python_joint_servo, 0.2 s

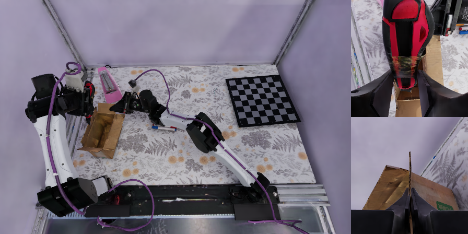R joints 51 157 125 31 -25 60, 372 315 133, 24 97 -1, 48 -13 -87, 3. L joints 21 70 81 -62 25 26, 283 361 281, 69 -18 -70, -24 -97 1, 33. Camera -169 14 958, 51 1 -86, 0 -100 -1
right.servo_j([0.892, 2.743, 2.179, 0.540, -0.437, 1.043])
right.gripper.move(0.003)
left.servo_j([0.370, 1.216, 1.410, -1.078, 0.435, 0.458])
left.gripper.move(0.033)

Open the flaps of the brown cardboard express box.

right.servo_j([0.884, 2.749, 2.186, 0.537, -0.438, 1.027])
right.gripper.move(0.000)
left.gripper.move(0.022)
